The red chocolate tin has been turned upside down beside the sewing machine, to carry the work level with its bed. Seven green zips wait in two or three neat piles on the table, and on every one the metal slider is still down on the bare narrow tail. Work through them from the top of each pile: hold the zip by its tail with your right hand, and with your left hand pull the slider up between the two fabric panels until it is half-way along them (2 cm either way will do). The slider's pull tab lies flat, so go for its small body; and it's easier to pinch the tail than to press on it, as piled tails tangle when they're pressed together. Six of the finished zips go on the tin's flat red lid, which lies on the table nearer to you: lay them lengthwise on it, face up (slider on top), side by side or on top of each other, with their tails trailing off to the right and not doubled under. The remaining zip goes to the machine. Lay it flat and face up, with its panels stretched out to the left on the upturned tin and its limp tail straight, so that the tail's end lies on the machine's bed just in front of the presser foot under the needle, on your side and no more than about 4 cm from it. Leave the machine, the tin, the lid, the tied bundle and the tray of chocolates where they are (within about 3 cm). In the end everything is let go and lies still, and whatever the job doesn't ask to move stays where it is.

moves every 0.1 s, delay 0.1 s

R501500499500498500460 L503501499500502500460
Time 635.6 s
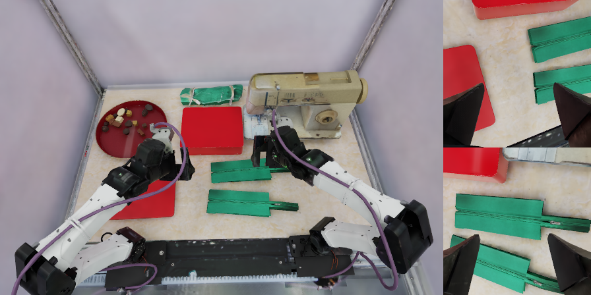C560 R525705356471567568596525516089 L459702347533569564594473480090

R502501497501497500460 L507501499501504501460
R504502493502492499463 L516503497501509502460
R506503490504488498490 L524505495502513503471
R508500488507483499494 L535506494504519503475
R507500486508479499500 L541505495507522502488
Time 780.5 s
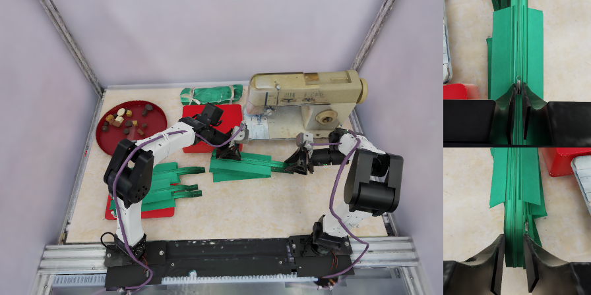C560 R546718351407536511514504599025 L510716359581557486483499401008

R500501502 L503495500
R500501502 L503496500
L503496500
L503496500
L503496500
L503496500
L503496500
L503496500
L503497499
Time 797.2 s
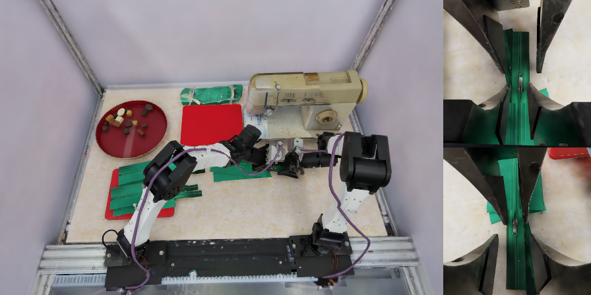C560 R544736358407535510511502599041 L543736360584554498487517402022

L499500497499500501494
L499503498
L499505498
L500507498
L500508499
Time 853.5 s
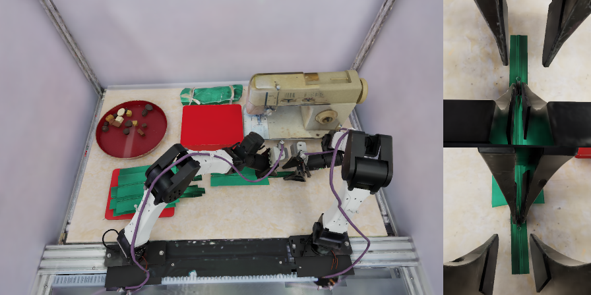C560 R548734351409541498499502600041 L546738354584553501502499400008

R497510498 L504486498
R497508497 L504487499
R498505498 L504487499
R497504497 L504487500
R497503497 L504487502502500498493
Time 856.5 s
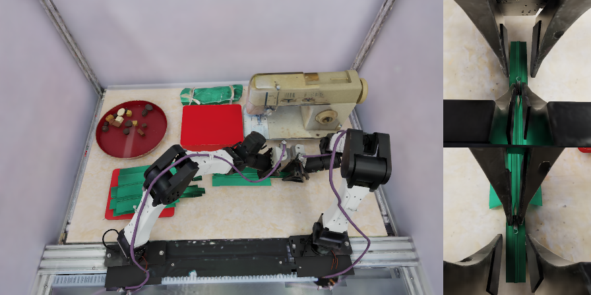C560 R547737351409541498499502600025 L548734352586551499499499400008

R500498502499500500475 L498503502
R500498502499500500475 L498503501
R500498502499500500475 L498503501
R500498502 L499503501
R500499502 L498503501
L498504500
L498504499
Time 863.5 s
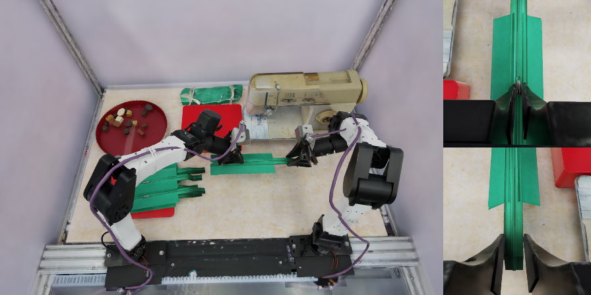C560 R547709352409541497498502600025 L513707353585552500501498400008

hold
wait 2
R499500499498500500525
R499500499499500500525
R499500499499500500524
L497504503501498503493
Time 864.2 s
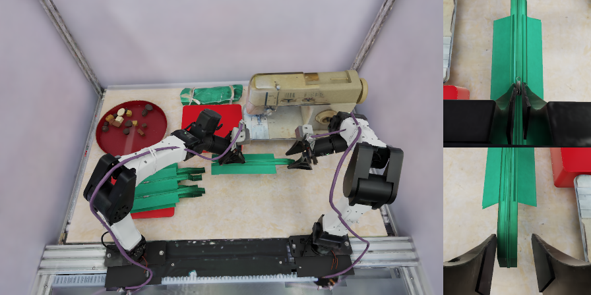C560 R547710352409541498498501600047 L514705352587550497498498400008

R499499498 L496507504501497504493
R500499498 L496508504501496504493
R500499498 L495508504501496504493
R500499498 L493504507501497504493
R499499498 L491500510500497503493
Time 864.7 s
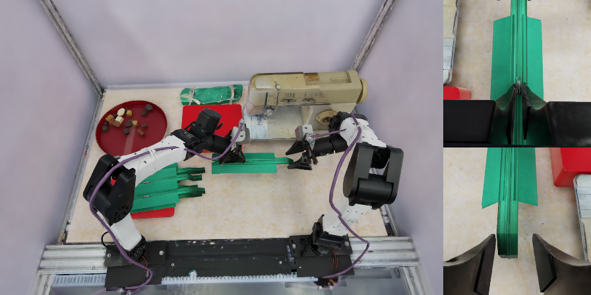C560 R547710352409541498498501600049 L514705353587550499499499400008

R499499498 L485496517499498503493
L480493525
L473498533498499502493
L470507535496500502493
L471516535496500503493
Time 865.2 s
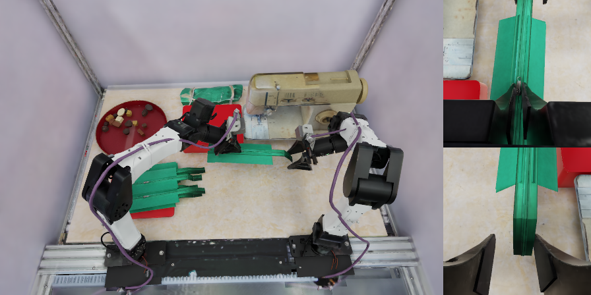C560 R547709352408540498498502600049 L509698360587549499499501400008

R500500499499501500500 L469517541497498503493
R500500499499503500500 L467515544499497504492
R500500499499504500500 L468514544499497503492
R497500500499507501500 L467514545498497503492
R495498500501510502500 L466515543497498503491
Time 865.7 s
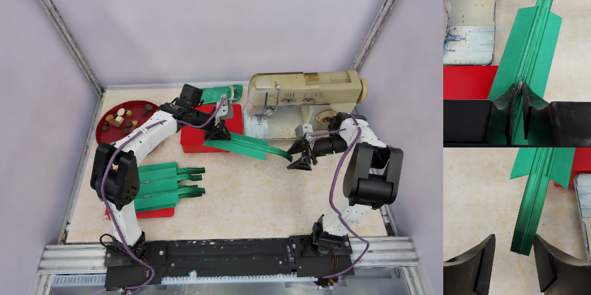C560 R547710351408540499501505600049 L500699375587549501500502400010

R495496502502511503500 L470516536496499503491
R493494508504516505500 L473518528495500502492
R491492515506521506500 L477521518492502502500
R489493517507524508500 L485524508490503501500
R488488521509526508500 L489527503490503500500
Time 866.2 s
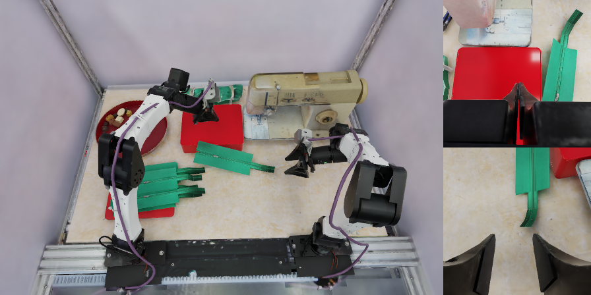C560 R545712348409540513518509598049 L491698392586551508504508400000

R500500500500500500500 L500500500500500500500
R500500500500500500500 L500500500
R502501502500497499500 L501498500
R500503499
R501494503508500499500 L500501497
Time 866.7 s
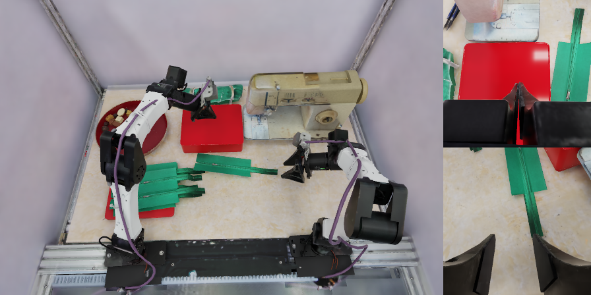C560 R542714345410540519527516595049 L489699394585551508504509401000

R501495507507500499500 L500501496
R501498507506499499500 L500501496
R501498507506499499500 L500502496
R501498507505500499500 L500502496
R501498507505500499500 L500503497
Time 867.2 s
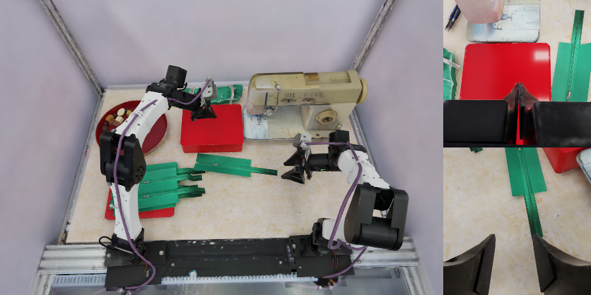C560 R543713345410539520527513595049 L489698394586551509504510401000

R501498506504500499500 L500503497
R501498504503500500500 L500503498
R501498502 L500502498
hold
hold
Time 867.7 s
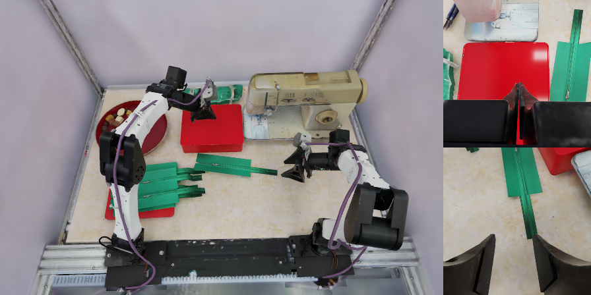C560 R543713346410539521527511596049 L489699394585551508504509401000

hold
hold
hold
hold
R497501501500499500492 L499501493498501502517
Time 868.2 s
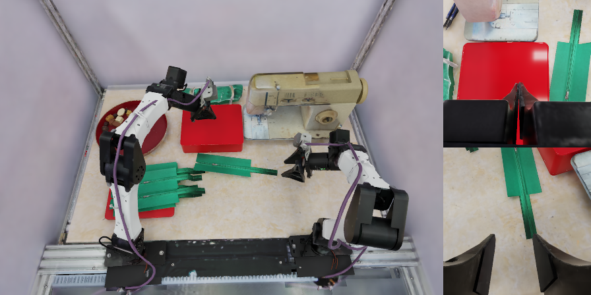C560 R543713347411539521527510596049 L489699394585551508504509400000

R494504502500499499492 L499501487497503504517
R488510506501497499494 L496501472496506507515
R482516509501496498500 L493499460495508511500
R483518508499497497500 L494497462497508511500
R481526509498498496500 L494502456497510512500
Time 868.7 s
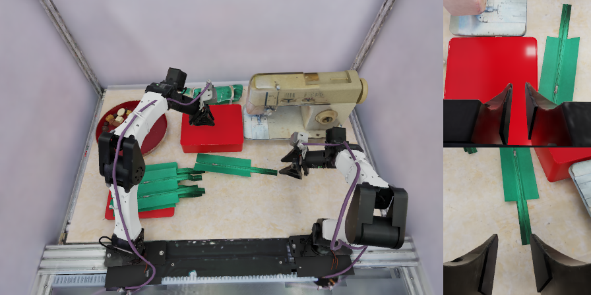C560 R539714349410539519522505597042 L487699386583556501499503400017

R480529512498498495500 L493510454497510514500
R480529511499498496500 L491518457496509514500
R480529513499498495500 L491529462496509513500
R480528514500499495500 L491537469498508512500
R481526513501499496500 L492540475498507510500
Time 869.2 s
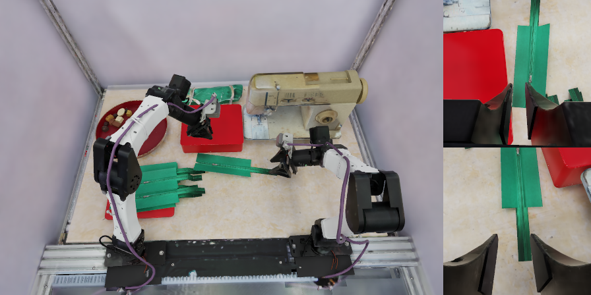C560 R532722353410542513517505598042 L485703371576565491489499401017

R483524512501499496500 L494544484500505508500
R487521511501500496500 L498542495503504505500
R488518509500500497500 L499540501505503503500
R490515507500500497500 L500531505506503502500
R493511506 L502526507506503502500
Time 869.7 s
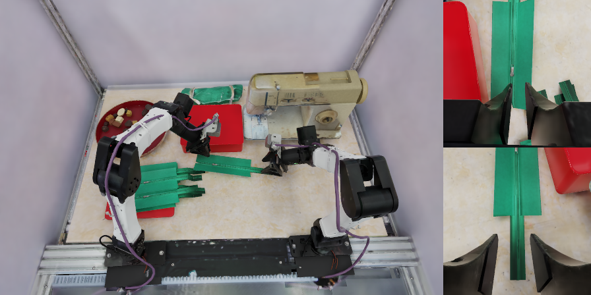C560 R526728356411545511514504599042 L482718364571569485487493401017

R495508506 L502524507506503502500
R495507505 L502525506504502502500
R495507504 L501526503503502502500
R496507503 L501524503502502502500
R496507503 L501523503502502503500
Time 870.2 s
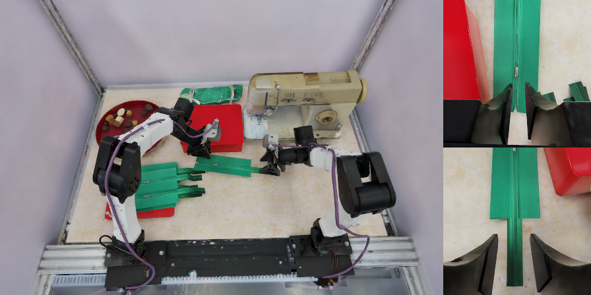C560 R525729357411545511514503599042 L483722365572568488486497401017

R497507502 L501522503501502503500
R497506502 L501524502500502503500
R498506501 L500526500499502503500
R498506501 L500525499499502503500
R499505501 L500523499499502503500
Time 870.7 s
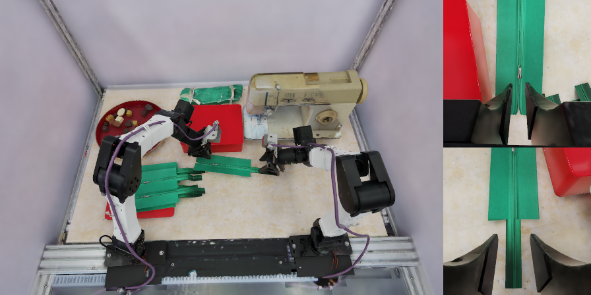C560 R525730358411545511514503599042 L483724366572568489486499401017

R499503500 L500520500499502503500
L500518500499502503500
L500518499498502503500
L500518499498502504500
L499517499498502503500
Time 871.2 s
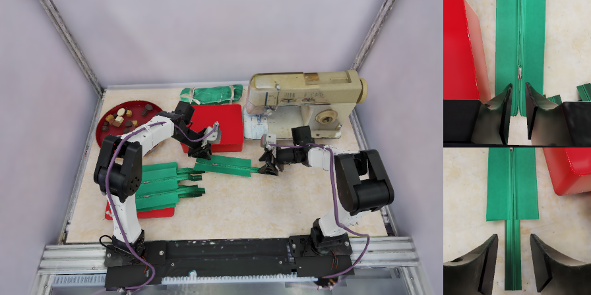C560 R524731358412546512515503599042 L483727366572568489486499401017

L499510500
L500502501
L500497501
L500497501
L500497501
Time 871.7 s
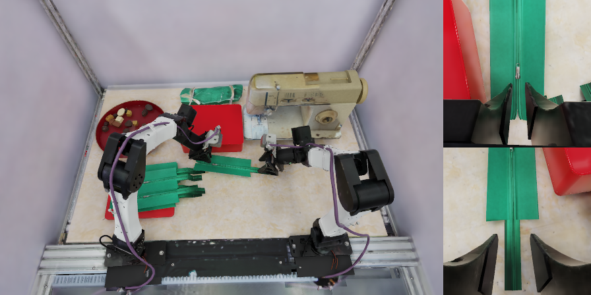C560 R525731358412546512515503599042 L483731366570570487484497401017

L500497501
L500497501
L500497501
L500497501
L500497501
L500497501
L500497500
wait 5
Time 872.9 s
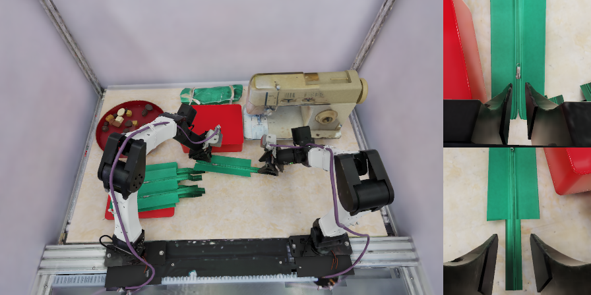C560 R525731358412546512515503599042 L483730366570570487484497401017

hold
R498501500 L503501499
R495503499500499500500 L505503499501501500500
R494505499 L506507498501502500500
R493507501 L508509498
R495508503 L507512498
R496509503 L506513499
R498509504 L504516499
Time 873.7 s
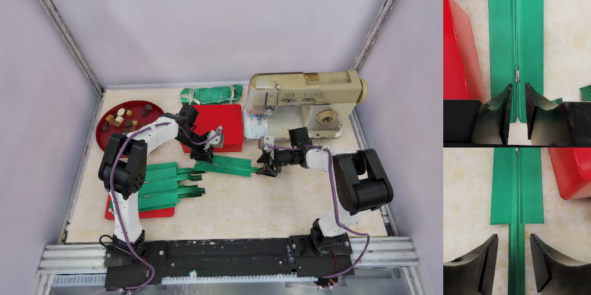C560 R522732357412546510513503599042 L484730365570570486482499402017

R499510504 L502519498
R500509504 L501521497
R500509504 L500521496
R501508504 L500521496497501501500
R500507504 L500520495497501501500
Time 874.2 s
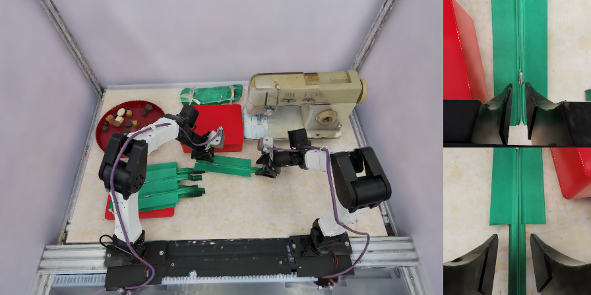C560 R522733357412545510513503599042 L485731366571570488482501402017

R501506503 L500519495497501501500
R501506503 L500517496
R501505503 L500515496
R501505503 L500515496
R501504503 L500514496
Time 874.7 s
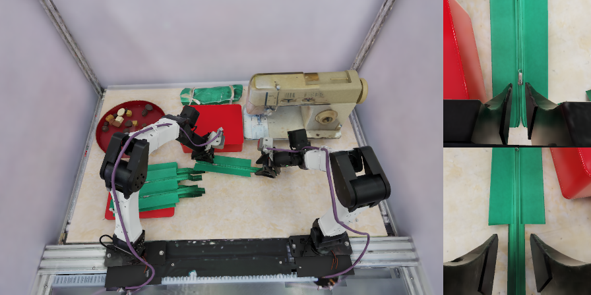C560 R522734357412546510513503599042 L485733366570570487482499402017

R500503503 L500510497
R500501502 L501504499
hold
L502498500
L501499499
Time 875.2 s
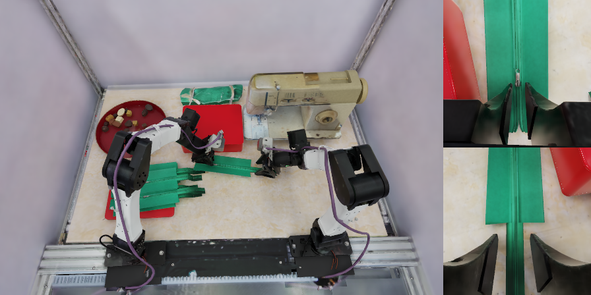C560 R522735358412546511514503599042 L485736365570570486482498402017

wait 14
L500498501
L501499502
L501502502
L501504502
L501505502
L501506502
L501507502
L501507502
L500507501
L500506501
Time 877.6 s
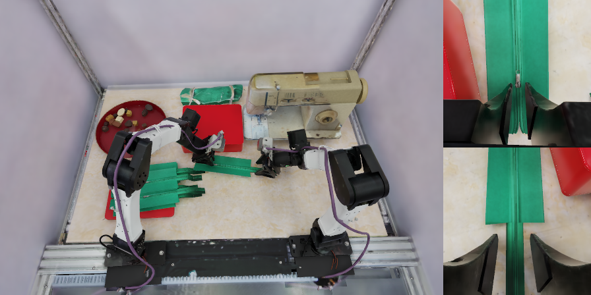C560 R522735358412546511514503599042 L485736365570570486481498402017

L500506501
L500506501
L500505501
L500502501
hold
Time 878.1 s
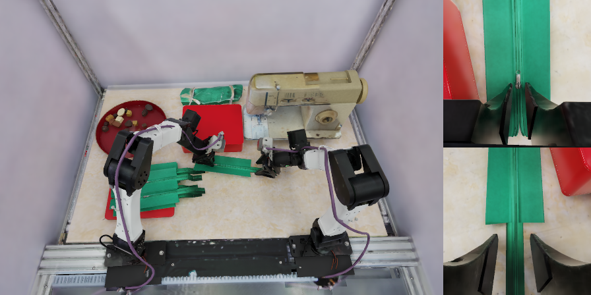C560 R522735358412546511514503599042 L485738365570570485481498402017

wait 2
L501499500500499500500
L503499500500498500500
L502501500
L502503499
L502502498
L501502497
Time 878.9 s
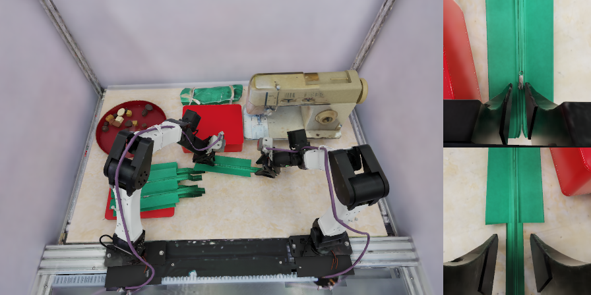C560 R522735358412546511514503599042 L486738366571569487482499402017

L500502497
L500502497
L500502497
L500502497
L500502497
L500502497
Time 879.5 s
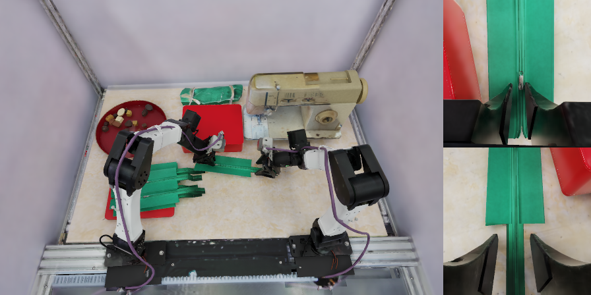C560 R522735358412546511514503599042 L486738366571569487483499402017

L499502497
L499502497
L498501497
L498501497
L497501497
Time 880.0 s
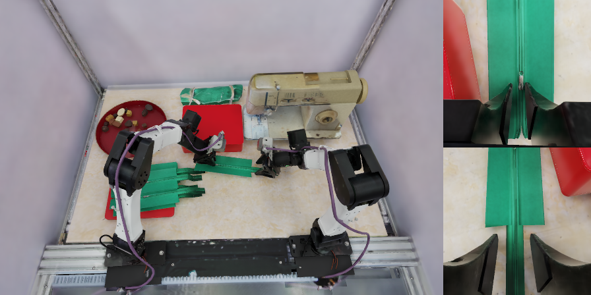C560 R522735358412546511514503599042 L486738366571569487483499401017

L497501498
L497501498499499502483
L497502498499499502483
L497502499500499502490
L496501500500499502493
L496501500500499502493
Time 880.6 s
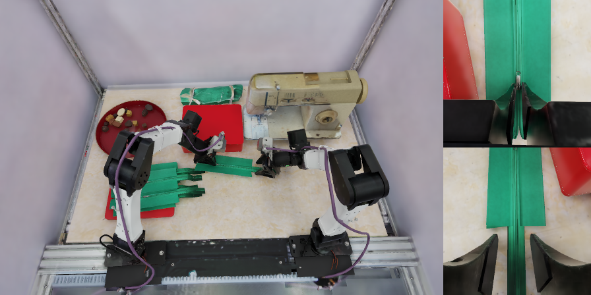C560 R522735358412546511514503599042 L487738365571569487483499402008

L497501500500499502493
L496491500
L495482498
L495482498
L497483500
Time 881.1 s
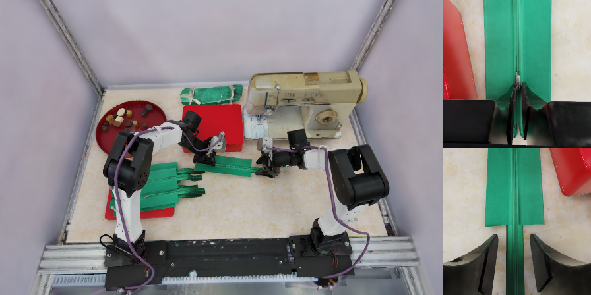C560 R522735358412546511514503599042 L485738365570570487484498401008

L501485502
L503486504502501497493
L503486504502501497493
L503486505502501497493
L504486506503501497493
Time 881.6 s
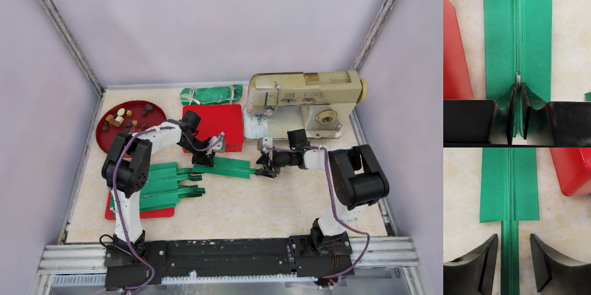C560 R522735358412546511514503599042 L484737363568572485484495401008

L504487507503501496493
L505488508504500496493
L505490508504501496493
L505492506503501496493
L505495505502501497493
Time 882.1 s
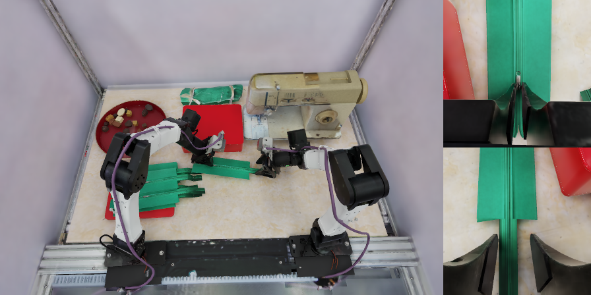C560 R522735358412546511514503599042 L484735364568572486484497401008

L504498502
L504499500
L503500500
L502500500
hold
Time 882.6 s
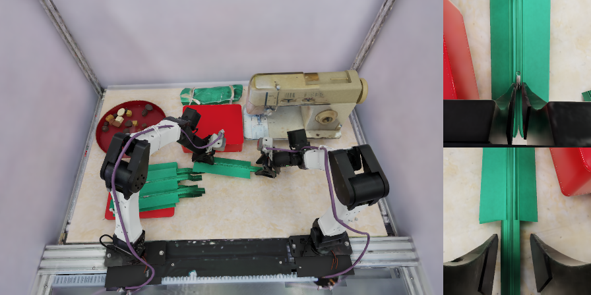C560 R522735358412546511514503599042 L485734364569571486483497401008

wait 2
L500502500
L499502500
L499502500
L499502500
L500502499
L500502499
R500499498500499500489 L500502499
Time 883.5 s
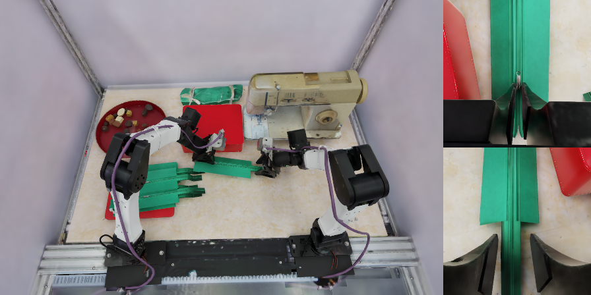C560 R522735358412546511514503599042 L485734364570570486483498401008

R499498496500499500489 L499502500
R500498496500499500460 L499502500
R499498497501499500467 L499502500
R500499498501500500476 L500502499
R500499499501500500476 L500502499
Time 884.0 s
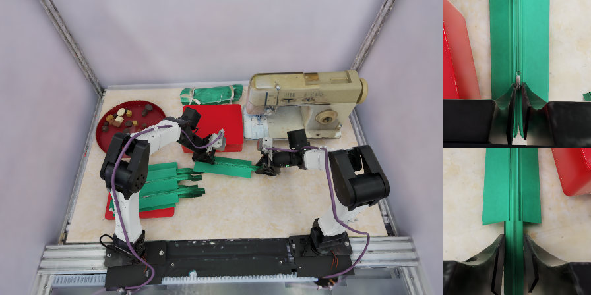C560 R522735357412547511514504599024 L486734364570570486483498402008

R500499499501500500476 L499502499
L499502500
L499502500
L499502499
L499502499
L499502499
R499501498 L499502499
L499502499
L498502499
L498502499
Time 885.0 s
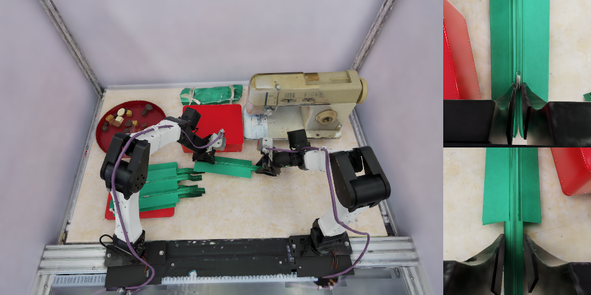C560 R522735357412547511515503599024 L486734365570570487483498402008

L499502499
L499502499
L499502499
L498502499
L499502499
L499502499
L499502499
L499502500
L499502500
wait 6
L503501500
L507501499
R500499500 L515500498
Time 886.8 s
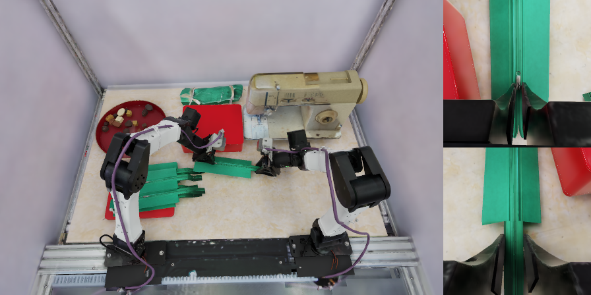C560 R522735357412547511514503599024 L486734364570570486483498402008

R500498500 L524499498
R500492500 L526493498
R499485501 L526486499
R499473501 L518474501
R499462502 L512463502502500498493
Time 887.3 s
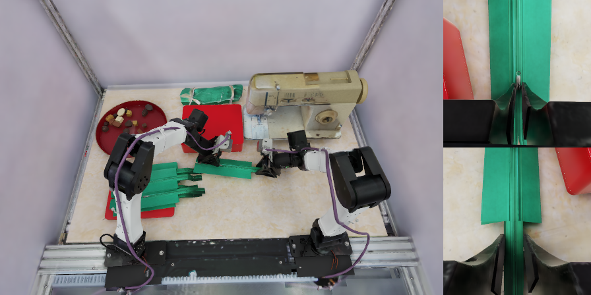C560 R522735356413548510514504599024 L491734362568571485483495402008

R499451502 L508451503503499498493
R498444503 L506443503504499497493
R497440500 L504437500504499498493
R497439498 L504436498503500498493
R497443496 L503440496
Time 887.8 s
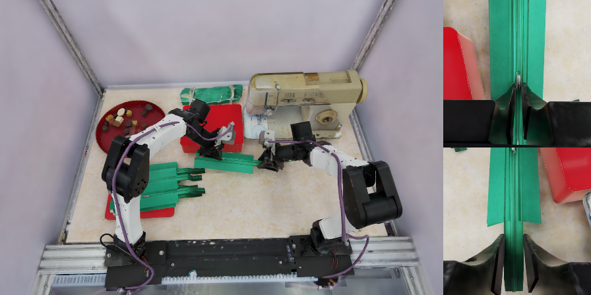C560 R523718357413548513515501599024 L493719363569571486483496402008

R497448494498498502490 L503444495
R497457493497498502490 L502453494
R497463492497498502490 L501460493
R497474492497498502490 L501470493
R498480493498499502490 L502476494
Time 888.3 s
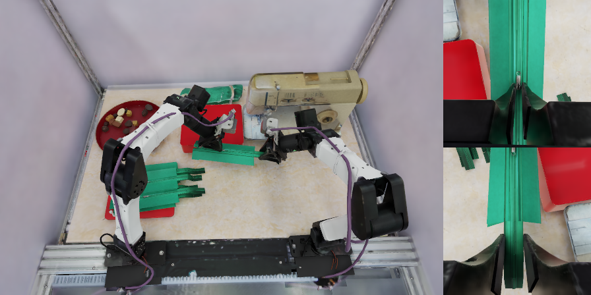C560 R523706357413548512515502599024 L493706363568571485483495402008

R498483494 L502479496503500498493
R498485496 L502480498504500498493
R497485497 L502480499504500497493
R497485498 L502481500504499497493
R497485498 L502481500504499497493
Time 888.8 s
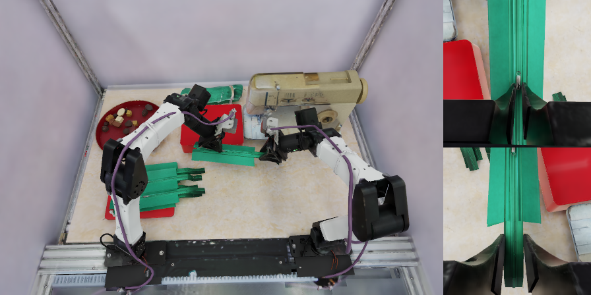C560 R523705356413548511514503599024 L493706362568572484483494402008

R498486498 L502481500505500497493
R498489499 L502485501504500497493
R499495499 L503490501503500498493
L504496501
R500503499 L504498502
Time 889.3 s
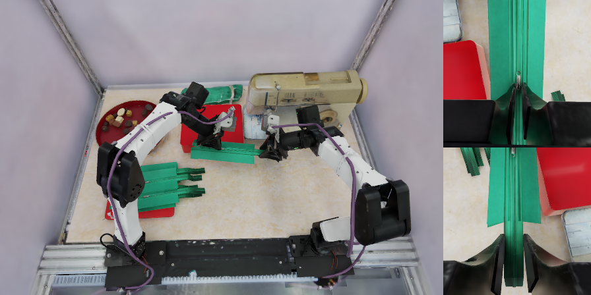C560 R522701356412547512514501599024 L493702362569571487484497401008

R500503499 L503499502
R500503499 L503499502
R500503499 L503499503
R500503499 L503499503
R500503500 L502499503
R500503500 L502499503
R500503500 L502499503
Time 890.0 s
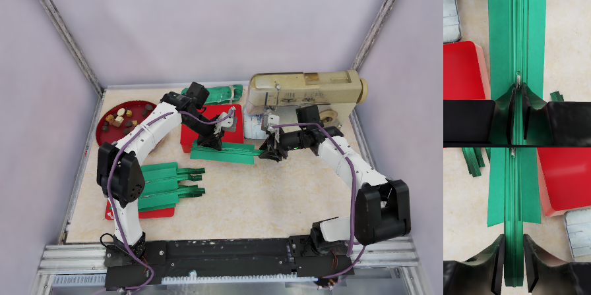C560 R522701355412546511514502599024 L493702361569571486484496401008

R501503499 L502499503
R501502499 L502499503
R501502499 L502499503
R501502499 L502499503
R501502499 L502499502
R501502499 L502499502
R501502499 L502499502
R501502499 L502499502
R501502499499500499526 L502499502
R501502499499500499526 L501499502
R501502499499500499524
R502503503 L497503494496500501493
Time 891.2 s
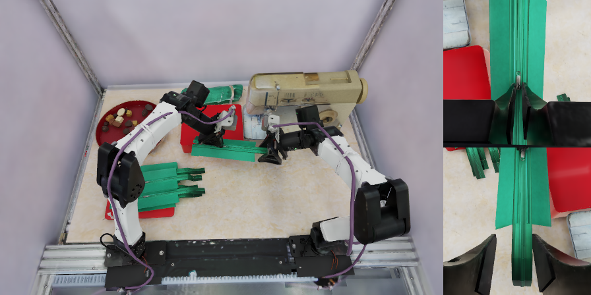C560 R522701354411545509512504599049 L495700364571569489483503402008

R502503504502501498500 L495506492495499503493
R502503504502501498500 L495506493495499503493
R502502504502501498500 L495506493495499503493
R510499503502501498500 L495506493495499503493
R518497502502501498500 L495506493495499503493
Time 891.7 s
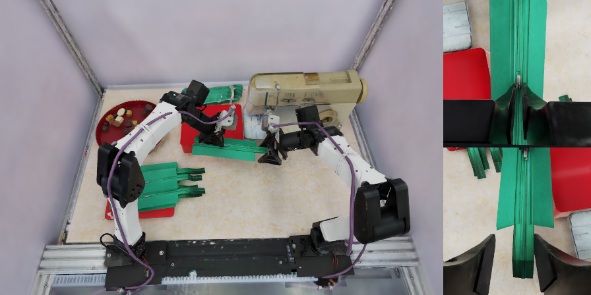C560 R522701354411545509512505599049 L495700364571569489482503402008

R531491501 L496505494495499503493
R540485501 L497505495496499502493
R530483500503499501500 L497504496497499502493
R520486496503498501500 L498504498
R513491493501497501500 L499503499
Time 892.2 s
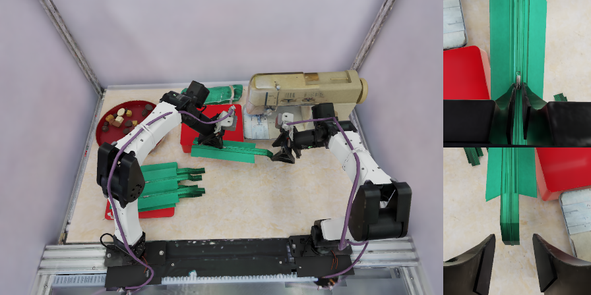C560 R533699355413548512516504599049 L494700362570570487483499402008

R509492495501497501500 L499503500
R506491500502498502500 L499503500
R502492502503499502500 L498503504
R500493502503499502500 L497503507500499501493
R500493503503500502500 L494502515500497501493
